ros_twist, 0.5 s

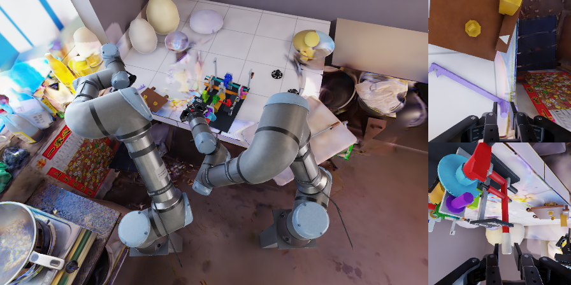R 551 117 175, 89 23 -39, -30 95 -12, 27. L 743 519 75, 8 22 -97, -91 42 2, 22. Camera -122 18 1068, 47 0 -89, -4 -100 -2

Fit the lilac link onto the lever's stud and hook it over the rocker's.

right_twist: {linear: {x: 0.000, y: 0.000, z: 0.000}, angular: {x: 0.00, y: 0.00, z: 0.00}}
right_gripper: {position: 0.027}
left_twist: {linear: {x: 0.006, y: 0.018, z: -0.006}, angular: {x: 0.02, y: -0.01, z: 0.14}}
left_gripper: {position: 0.021}
